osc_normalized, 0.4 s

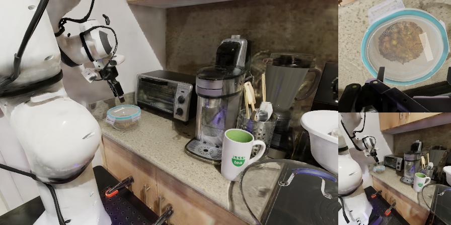R 376 356 144, 25 -5 -97, 28 96 3, 87. Camera -77 -375 432, 68 61 -40, 67 -74 0

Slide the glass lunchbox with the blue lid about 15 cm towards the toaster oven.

[0.006, 0.004, 0.005, 0.010, -0.010, -0.007, -1.00]
